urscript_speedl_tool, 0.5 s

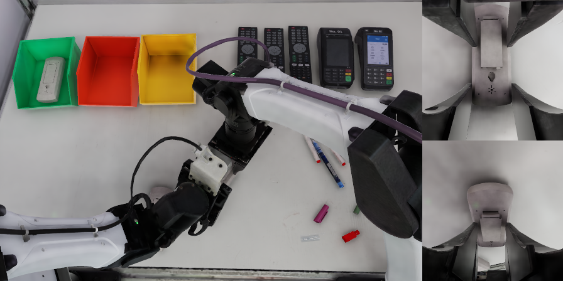R 15 668 257, 1 100 0, 81 -1 -58, 36. L -26 684 202, 49 57 67, 80 1 -59, 49. Camera 703, -3 91 42, 100 4 0

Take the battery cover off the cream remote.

speedl(in_tool([0.001, 0.000, 0.001, 0.00, 0.00, -0.01]), a=5) # right
rq_move(197) # right
speedl(in_tool([0.000, 0.000, 0.000, 0.00, 0.00, 0.00]), a=5) # left
rq_move(165) # left
